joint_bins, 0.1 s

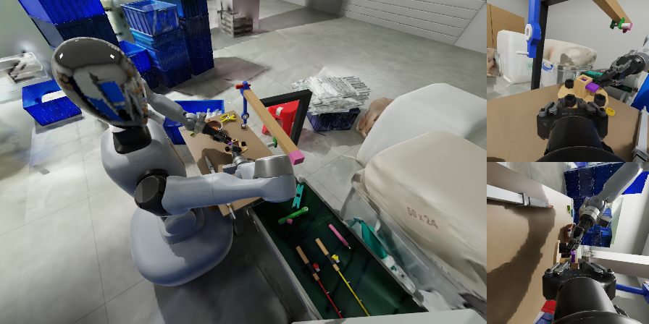R joints -136 -61 63 115 -5 -3 32, 396 124 540, 22 93 -31, 1 31 95, 18. L joints 150 3 -73 -110 -80 -21 26, 432 194 489, 57 -78 -26, -75 -63 22, 29. Camera 75 -585 1304, 32 57 -76, 87 -49 0

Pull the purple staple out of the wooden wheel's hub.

128 127 128 128 128 128 128 44 128 128 128 128 128 128 128 0
